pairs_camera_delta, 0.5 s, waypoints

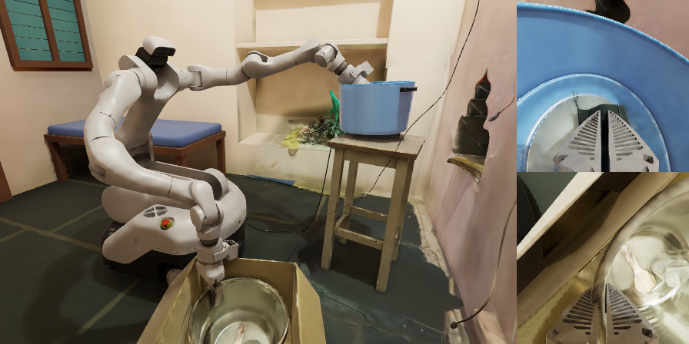R -150 440 937, 0 94 34, 64 26 -72, 11. L 528 -263 1176, 73 67 12, 15 1 -99, 11. Camera 899, 0 -94 -34

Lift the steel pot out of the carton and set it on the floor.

R: position x=+1 y=-1 z=+0 rotation rx=+0.0 ry=+0.2 rz=-0.2 grip=-11 | L: position x=-1 y=+3 z=+0 rotation rx=+0.2 ry=-0.1 rz=+0.9 grip=-11
